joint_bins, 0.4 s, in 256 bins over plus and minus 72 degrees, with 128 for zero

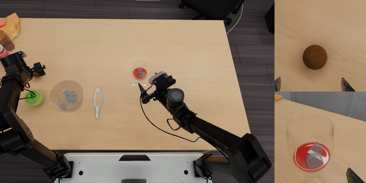R joints 34 81 35 35 1 -1, 360 -66 167, 81 54 -23, 55 -83 0, 88. L joints 25 101 72 -18 0 0, 435 503 106, 60 28 -75, 42 -91 -1, 71. Camera -21 -3 904, 40 -1 -91, -1 -100 1

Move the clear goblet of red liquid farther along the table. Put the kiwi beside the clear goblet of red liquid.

128 145 141 132 128 128 255 127 144 130 142 128 128 209
